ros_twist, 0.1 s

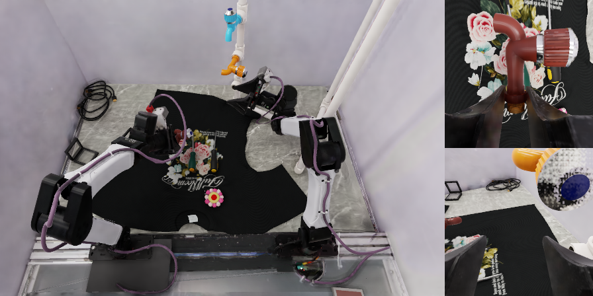R 498 -73 213, 38 92 13, 92 -38 -1, 73. L 323 143 120, 59 -41 -69, -15 -90 41, 27. Camera -190 9 945, 53 -4 -85, -2 -100 3

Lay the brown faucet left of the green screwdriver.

right_twist: {linear: {x: 0.052, y: -0.019, z: 0.068}, angular: {x: 0.03, y: -0.06, z: -0.01}}
right_gripper: {position: 0.074}
left_twist: {linear: {x: 0.003, y: 0.052, z: -0.023}, angular: {x: 0.38, y: -0.07, z: 0.01}}
left_gripper: {position: 0.000}
